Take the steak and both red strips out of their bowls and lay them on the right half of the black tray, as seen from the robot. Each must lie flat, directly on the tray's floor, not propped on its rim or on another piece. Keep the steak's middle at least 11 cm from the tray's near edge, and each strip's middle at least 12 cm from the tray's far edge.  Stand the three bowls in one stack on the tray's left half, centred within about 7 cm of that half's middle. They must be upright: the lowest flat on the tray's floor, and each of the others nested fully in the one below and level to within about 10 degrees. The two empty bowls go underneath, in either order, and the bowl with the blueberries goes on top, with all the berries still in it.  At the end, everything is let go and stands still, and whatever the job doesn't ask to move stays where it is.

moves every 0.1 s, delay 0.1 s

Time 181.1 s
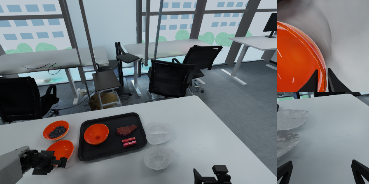C535 R575662325499538592600502500089e570648166 L390685341501594534499534406004e364593225 E500536

L501499501
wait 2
L500480500
L500461500
L503440505
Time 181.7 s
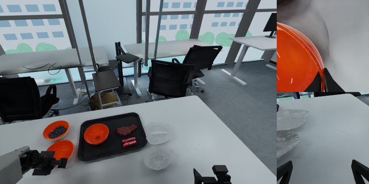C535 R575662325499538592600502500089e570648166 L392681339502595531499531405004e363590225 E500536

L503428513
L521445525
L522472522
L537487528502501498497
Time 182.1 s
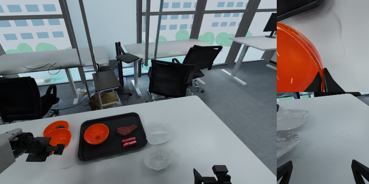C535 R574662325499538592600502500089e570648166 L395659348499594535499535406004e361585228 E500536

L528496515
L534494525e518533522
L525492524e516526519
L534494531e522530528
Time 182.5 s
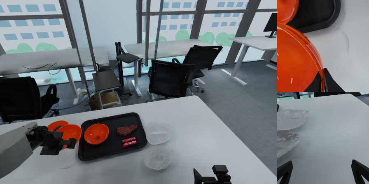C535 R575662325499538592600502500089e570648166 L406659353499594533497533406004e367595235 E500536

L531497524
L537497529
L525496522
L532493532
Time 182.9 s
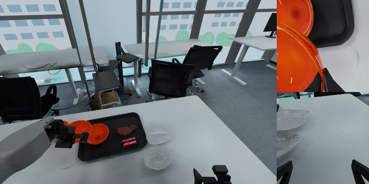C535 R575662325499538592600502500089e570648166 L418661361500595532497532405004e374604244 E500536

L524495523
L528506521
L528521517
L521525512
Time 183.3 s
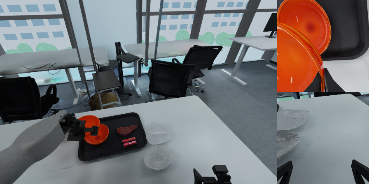C535 R575662325499538592600502500089e570648166 L427664369500594534497534406004e382610252 E500536

L518521507
L508509503
L499499504
L496497503
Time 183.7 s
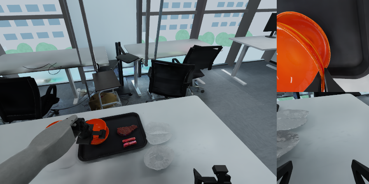C535 R575662325499538592600502500089e570648166 L433670370501594533497533406004e386615254 E500536

L497497502
L498497501
L499498501
hold
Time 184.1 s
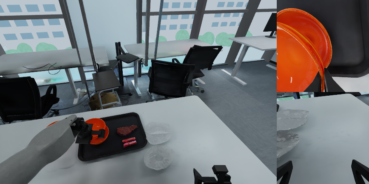C535 R575662325499538592600502500089e570648166 L432670371501594533497533406004e386615254 E500536

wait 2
L503505502501500500497
L506511504503500500497
L508516503503500499497
L511519501502500499497
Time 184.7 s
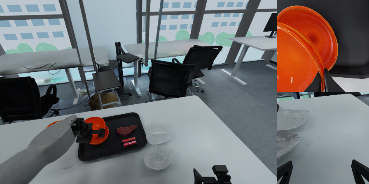C535 R575662325499538592600502500089e570648166 L432671373501592538498538408004e387616254 E500536

L510519500501500499497
L509517501502500500497
L506510500501500500521
L503505498500500500521
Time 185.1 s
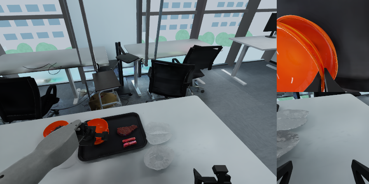C535 R575662325499538592600502500089e570648166 L435677374501591540498540409006e389618254 E500536

L501502498499500500516
L501501498
L501501498
L501502497
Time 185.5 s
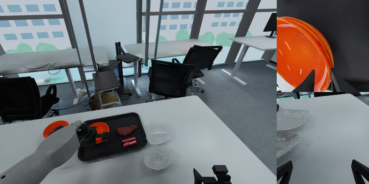C535 R575662325499538592600502500089e570648166 L435677374501591541498541409024e389619253 E500536

L501501498
L498485493
L496469487
L473464488
L450468493499500500500
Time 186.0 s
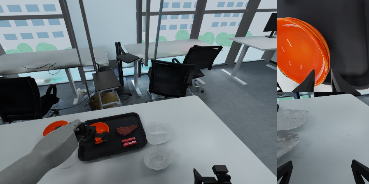C535 R575662325499538592600502500089e570648166 L435668371503591541498541409024e385615251 E500536

L434481497498499501505
L430492498497499501505
L433497500497499501505
L436497501
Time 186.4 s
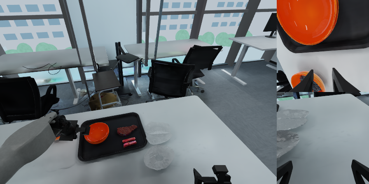C535 R575662325499538592600502500089e570648166 L408662371501592538498538408028e377606247 E500536

L436495502498499500500
L435493502497499500500
L433492502497499501505
L436490504498499500505e497493502
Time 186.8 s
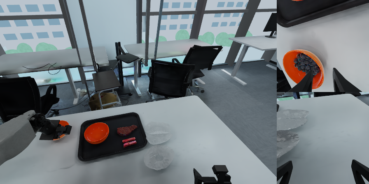C535 R575662325499538592600502500089e570648166 L384662372501594534498534406031e373602246 E500536

L452502506e504501506
L466518506
L490529503
L504528503
